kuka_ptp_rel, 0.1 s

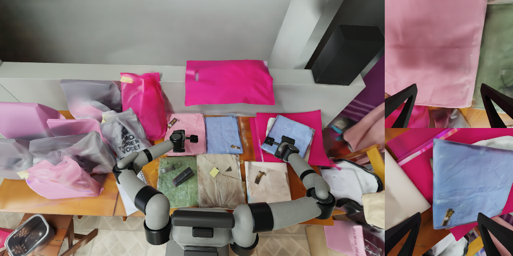R joints -71 72 -81 -90 16 28 -31, 460 -449 152, 39 -18 -90, 82 -37 43, 79. L joints -54 39 -64 -102 -13 54 -64, 488 137 93, 13 1 -99, -99 -7 -13, 89. Camera -100 22 1246, 52 3 -85, 5 -100 -1

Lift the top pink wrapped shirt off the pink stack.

R: GRIP(80.3)
L: GRIP(89.8)
